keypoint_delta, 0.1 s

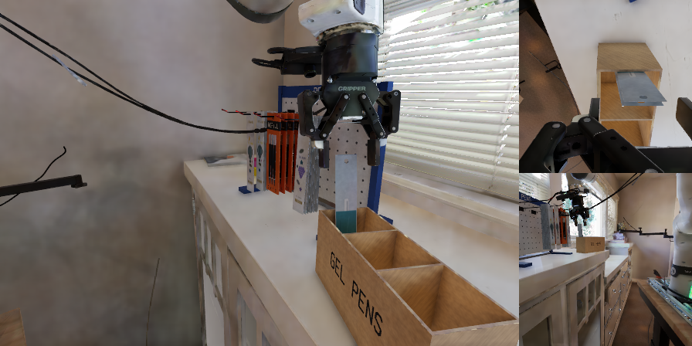R 127 95 388, 3 98 -18, 99 0 15, 70. Camera 272, 0 27 96, 100 0 0

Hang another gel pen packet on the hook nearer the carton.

R500500500504500502495500500
